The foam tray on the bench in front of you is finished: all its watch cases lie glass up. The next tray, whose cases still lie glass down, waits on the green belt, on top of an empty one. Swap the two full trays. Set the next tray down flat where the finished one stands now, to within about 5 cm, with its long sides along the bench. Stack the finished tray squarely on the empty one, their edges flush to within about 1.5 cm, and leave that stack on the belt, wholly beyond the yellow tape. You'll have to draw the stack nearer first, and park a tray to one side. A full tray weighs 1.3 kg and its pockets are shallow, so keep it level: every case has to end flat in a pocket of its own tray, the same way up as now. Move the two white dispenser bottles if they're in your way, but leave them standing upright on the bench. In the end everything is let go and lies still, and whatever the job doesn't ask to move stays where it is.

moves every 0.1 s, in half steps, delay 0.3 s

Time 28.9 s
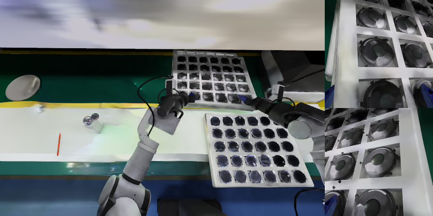C564 R610658346474551582592538506104e637617225 L526659351537552577591461483104e473620238

R509492500 L488492504
R519492501 L482490505
R519492506499494498500 L484490508501508502500
R516492509498486496500 L490490512500516504500
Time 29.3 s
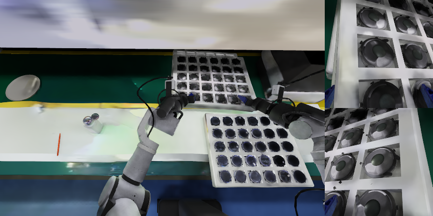C564 R610658346473551581592539507104e637617225 L526659351537552577591461483104e473620237

R511484517497476495500 L493484517498524505500
R512484519495470496500 L493482522497530506500
R515480524497468495500 L487480527497532508500
R518482525494468494500 L487482527497532508500
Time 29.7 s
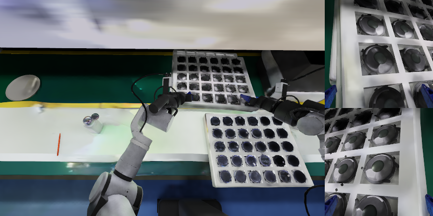C564 R611656347467551580591539513104e642614227 L524657352542551575589461477104e467617240

R515482524495470496500 L486484525497530506500
R516480526495474496500 L486484525496528505500
R514488518496484497500 L488488520497518504500
R510490511499492498500 L493492513498508501500
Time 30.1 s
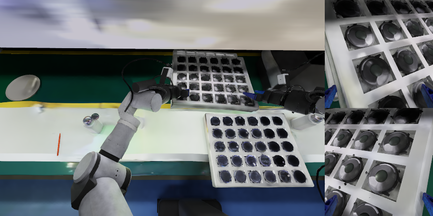C564 R613653351451555568587536534104e647604239 L523653356557554562582464456104e460605252

R507498501
R504498503
hold
hold
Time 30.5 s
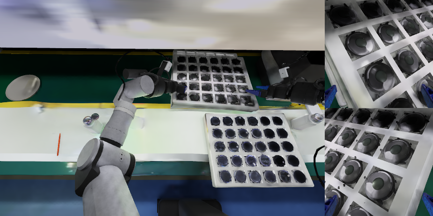C564 R615650354443557559582535545104e645598250 L521651359564557552576465445104e464599260

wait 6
R501514506 L499512507
R500526513 L500526513
R498536513 L499534512
R497536511 L498534510
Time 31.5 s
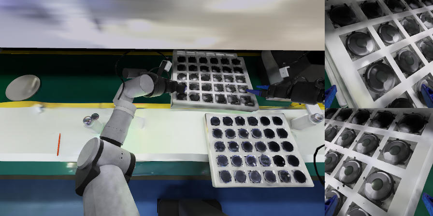C564 R615650354443558559582534546104e644598251 L521651360564557552576465445104e465598261

R491532505 L506530506
R483526502 L513526502
R478514501499498503500 L518512500
R475506500 L521502498
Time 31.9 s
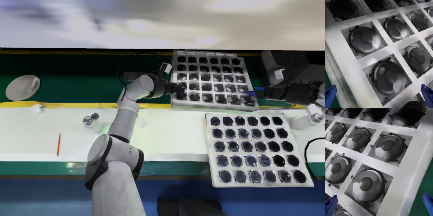C564 R616656356443558559582534546104e641597255 L521657361564557551575465445104e469599263

R457494500501496506500 L541492492501504497500
R438490499502492508500 L559490487499510494500
R438482499503490510500 L562482485503510492500
R433472502506490511500 L567472485503510489500
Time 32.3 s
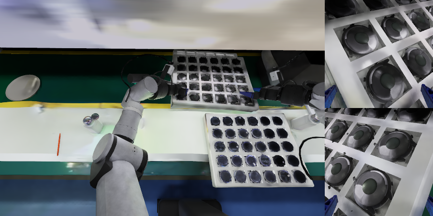C564 R612659357443557558582535546104e638598256 L525659362563557552576465446104e472600264

R436466498515490510500 L564464484512512489500
R437458497523490510500 L561456483519512490500
R437452497522490511500 L560448484519510490500
R436450498515490512500 L558448485516510492500
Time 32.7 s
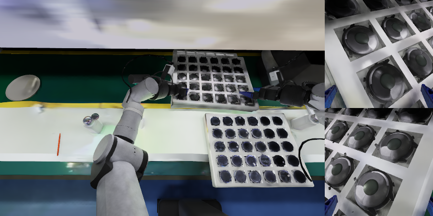C564 R612659357443556560582533546104e639600254 L525659362563556554576466445104e472601263

R435454496510488511500 L557454484509510491500
R435460493505488509500 L557456484504510491500
R430468483502490508500 L548462475503510494500
R423474475500488504500 L540466465502512495500
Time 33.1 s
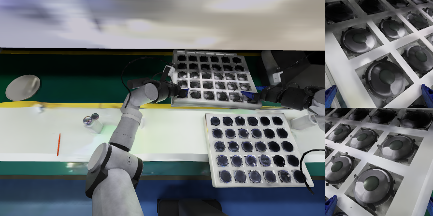C564 R612656357444550566582528549104e640603249 L525656361564551558576471442104e468604258

R413480460497488504500 L525474453498512496500
R407478452496488502500 L516474444499512498500
R406480446498486501500 L510476438499512498500
R406478446498486501500 L508476437496510497500
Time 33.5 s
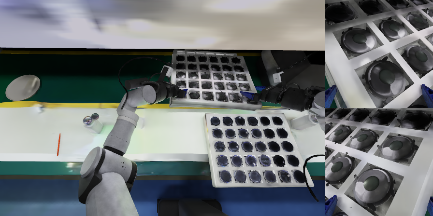C564 R609653354443550565582529549104e642605244 L522654358563551559577471443104e463604255

R405476444496488502500 L504474439497510499500
R407476443498488501500 L502474440497510499500
R407476445498488501500e490520476 L502476440497510499500e472502460
R409476444496490502500e487520480 L500476441497510499500e474502459
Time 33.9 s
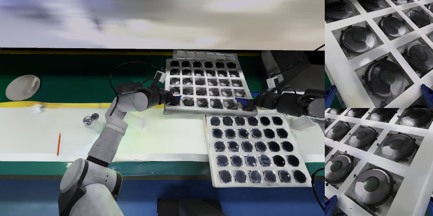C564 R601654346444555562582529549104e645607238 L514654349562555556577471443104e455603248

R407474445498490505500 L499474442498508496500
R407472445500488504500 L497474443498508496500
R407476443497490504500 L496480441496508497500
R407474445497490504500 L495478444496508497500
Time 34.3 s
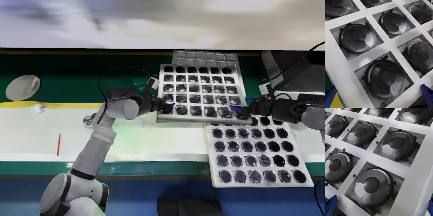C564 R592654335446561558583527549104e645609233 L505654338559561552578473443104e447602240

R409472444498488505500 L494478442496508497500
R408472442498488505500 L494480442497508499500
R409474439497488504500 L494480442497508499500
R407474440498488505500 L492482443495508498500
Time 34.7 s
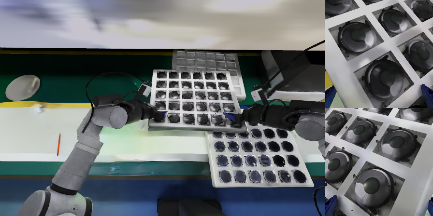C564 R581653324447566554583526549104e644611229 L494654326557566549578473444104e439598231

R407472440497488506500 L492482443495508498500
R409474439497488506500 L493482445497508499500
R410472441498488505500 L493482445497506499500
R410470441498488505500 L492482446495506498500
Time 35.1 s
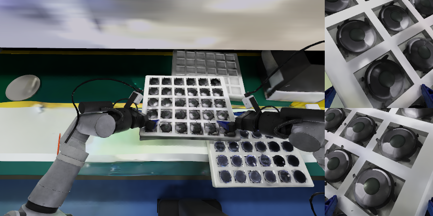C564 R573653315449570550583525550104e642613228 L486654317555570545579474445104e434593224

R410470441496488505500 L491484444495508498500
R410472441496488505500e454522511 L492484446496508500500
R410472441498488505500e453522509 L491486444496506500500
R412472440497488506500 L491486444495506498500e496484462
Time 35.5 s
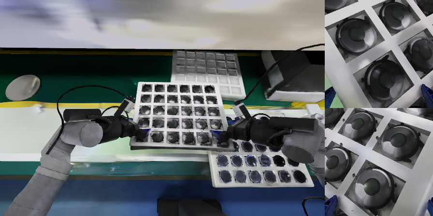C564 R563654302451576543583525550104e637616229 L476654305552575541580475445104e430586215

R413472442497488506500 L491488444493508499500e497486465
R414472444497488506500 L492488446493508499500
R415472441496488505500 L492488446493506499500
R415472441496488505500 L489488445493506499500
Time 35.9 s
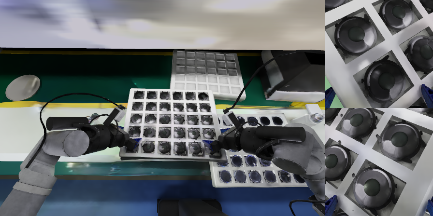C564 R553654292454580537583525551104e630619231 L466654294548580536581476446104e428580207

R416472443497488506500 L489488445495508498500
R417474442497490506500e462494540 L489488445493508499500
R418476444496490505500e464488548 L487492446493506499500
R418476444496486505500 L488494447493506499500
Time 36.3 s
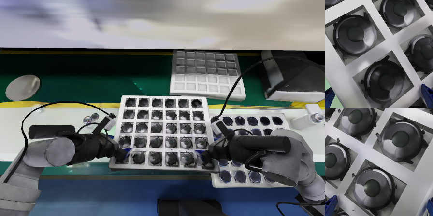C564 R544654281457585531583524551104e621621234 L457654283544584531581477446104e427576201

R424486450497488506500 L492504455493504499500
R429496456497492508500e469492528 L498512462495504498500
R439506466497492508500e489486531 L510522472495504496500
R447510481501490511500 L517528482497504495500
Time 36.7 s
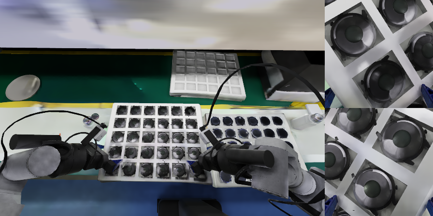C564 R536654272460588525583523552104e615620240 L449654273541588526581478446104e427572195

R455514488502494512500 L528532494501504493500
R460516492500496513500e508494507 L534534500500504491500e507536505
R460516492500496513500e511492512 L537534501500504491500e508538507
R459512495503494514500 L535532502500504491500
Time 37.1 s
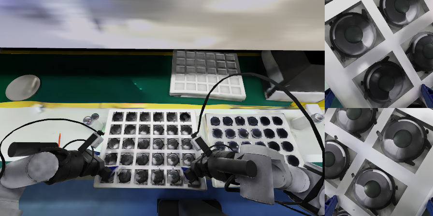C564 R531661266462590522582522553104e614619244 L444660267538590522582478447104e428573194

R457506496503494514500 L535526502502504490500
R459502495500494513500 L537520501502504490500
R463492495496496514500 L533508503496504493500
R467484497492496511500 L530498505490504494500
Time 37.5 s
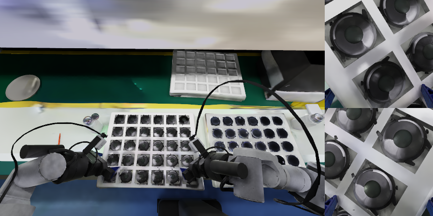C564 R530669266462590522582522553104e616618244 L444669267538590522582478447104e429579195

R480480504487498509500 L518492504485504497500
R491484509485500506500 L505492502481502499500
R499488512486502503500 L498492501484500499500
R508494511488502499500e504484525 L490494503488500502500
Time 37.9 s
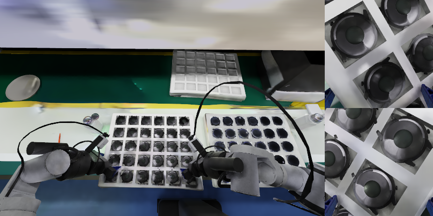C564 R531672266462591516582525552104e617618244 L444671268538591518582476448104e429580198

R516492509495502498500e515484519 L483494502492500502500
R524492508 L476492501
R514466501 L483468498
R504442500 L492444497
